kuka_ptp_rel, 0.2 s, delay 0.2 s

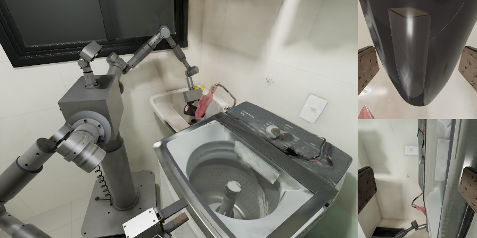R joints 41 -101 -53 -118 143 55 -10, 298 -523 115, 92 38 8, 7 3 -100, 78. L joints -40 64 -98 95 -59 40 -62, 555 352 -74, 19 -52 -83, 92 39 -4, 78. Camera 248 -797 645, 11 82 -56, 99 -14 0

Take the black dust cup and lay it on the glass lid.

L: PTP_REL {A1 -0.08, A2 4.56, A3 4.58, A4 -0.40, A5 -1.66, A6 7.00, A7 -1.95}
L: GRIP(37.3)
